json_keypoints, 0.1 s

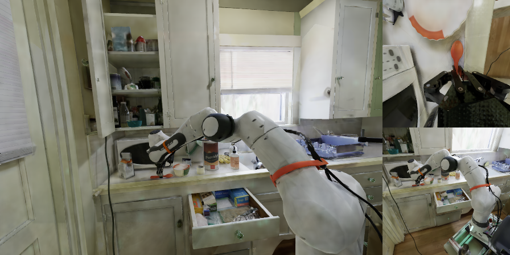R 794 152 21, 29 -14 -94, -83 45 -33, 16. Camera -92 417 440, 86 -51 -10, -51 -86 -4
{"arm": {"points": [758.7, 169.1, 134.8, 808.8, 143.9, 27.2, 779.2, 159.9, 15.6]}}

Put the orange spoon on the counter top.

{"arm": {"points": [763.7, 166.6, 135.7, 806.0, 143.3, 25.4, 789.3, 152.3, 19.0]}}
